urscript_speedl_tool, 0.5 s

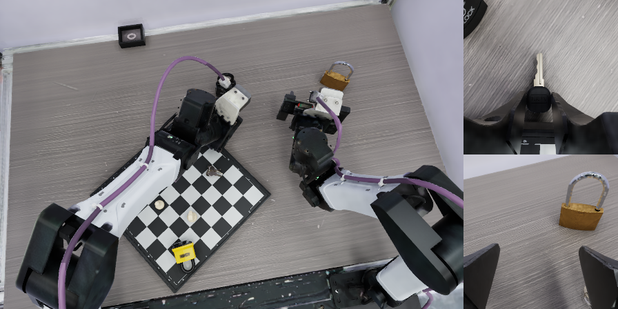R 187 661 319, 22 10 97, 97 1 -22, 86. L -14 721 263, 51 70 51, 72 -2 -69, 26. Camera 755, 0 96 27, 100 0 0

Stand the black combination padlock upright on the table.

speedl(in_tool([0.000, 0.000, -0.001, 0.00, 0.00, 0.00]), a=5) # right
rq_move(0) # right
speedl(in_tool([-0.015, 0.000, 0.017, -0.01, 0.01, 0.00]), a=5) # left
rq_move(255) # left
